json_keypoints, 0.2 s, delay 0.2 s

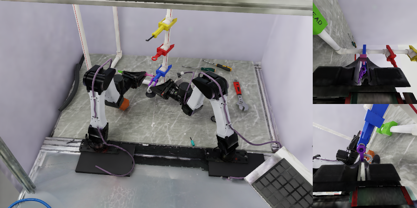R 314 73 131, 55 83 6, 38 -19 -90, 10. L 396 137 153, 90 -43 1, -1 0 100, 20. Camera -740 -45 1165, 67 7 -74, 9 -100 -1
{"right": {"points": [248.0, -26.3, 124.2, 308.7, 76.3, 144.8, 320.1, 70.6, 117.8]}, "left": {"points": [287.3, 189.0, 151.5, 395.3, 137.3, 172.7, 395.9, 137.4, 133.2]}}

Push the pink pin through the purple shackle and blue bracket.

{"right": {"points": [248.0, -26.3, 124.2, 310.6, 75.4, 140.3, 318.2, 71.6, 122.3]}, "left": {"points": [285.6, 186.7, 151.5, 393.7, 134.9, 163.0, 394.0, 135.0, 143.0]}}
